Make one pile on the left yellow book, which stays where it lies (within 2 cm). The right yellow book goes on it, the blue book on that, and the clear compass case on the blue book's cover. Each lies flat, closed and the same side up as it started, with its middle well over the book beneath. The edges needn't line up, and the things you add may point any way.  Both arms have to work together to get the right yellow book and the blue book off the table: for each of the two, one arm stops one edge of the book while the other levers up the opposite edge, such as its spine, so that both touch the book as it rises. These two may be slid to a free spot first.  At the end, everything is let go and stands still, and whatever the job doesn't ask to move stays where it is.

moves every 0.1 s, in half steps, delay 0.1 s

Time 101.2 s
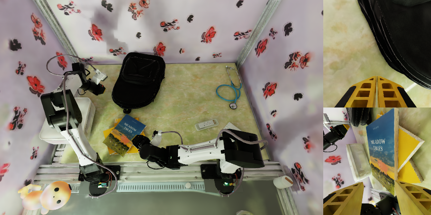C560 R468688310433550555541587471045 L411698396531585543583497444000

L528578505
L539566499
L542546500
L540530501
L539526499
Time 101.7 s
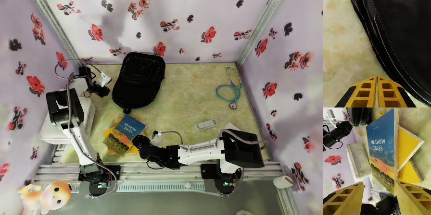C560 R468688310433550555541587471045 L416705398532584544583498444000

L527524496
L525522494
L524518493
L530518491
L527516490
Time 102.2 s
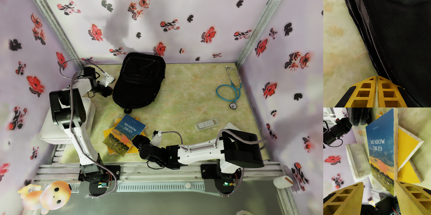C560 R468688310433550555541586471045 L420706399531584544583498445000

L527514490
L526512491
L529512492
L530510491
L524508493
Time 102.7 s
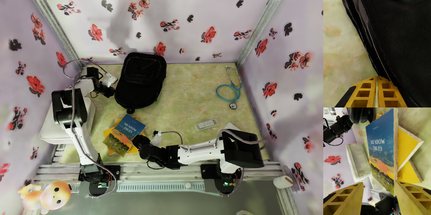C560 R468688310433550555541586471045 L423707399531585543583498445000

L517508493
L513506494
L510506493
L510506493
L510506493
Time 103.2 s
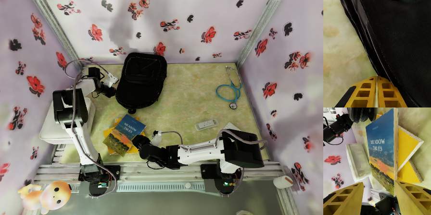C560 R468688310433550555541586471045 L425708399531585543583497445000

L510504493
L508496497
L503492500
L500488503
L500488503
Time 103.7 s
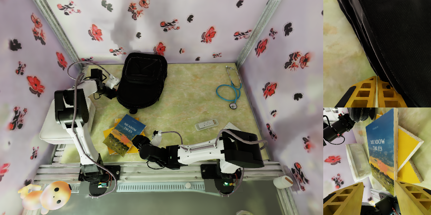C560 R468688310433550555541586471045 L426710398530586542583498445000

L498490501
L498496501
hold
hold
hold
